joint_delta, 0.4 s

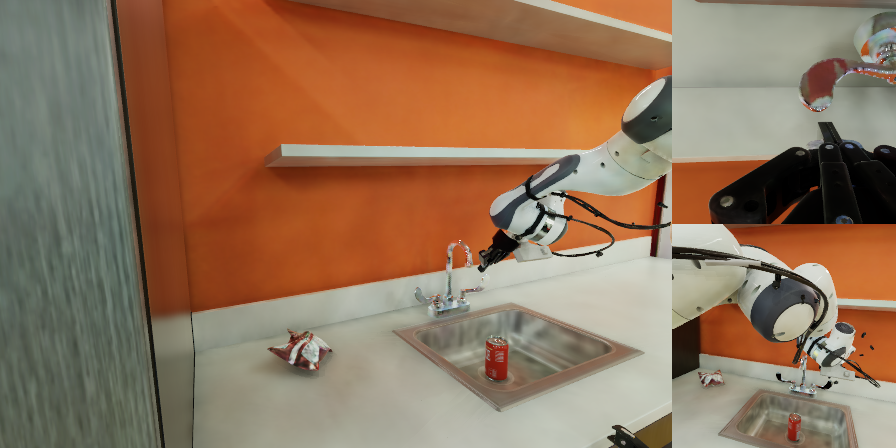R joints -59 59 38 -83 -9 161 -43, 746 -383 245, 61 7 -79, -7 100 4, 0. Camera -44 462 547, 92 -38 -13, -38 -92 -3

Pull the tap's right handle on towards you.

R520558486555489515479501
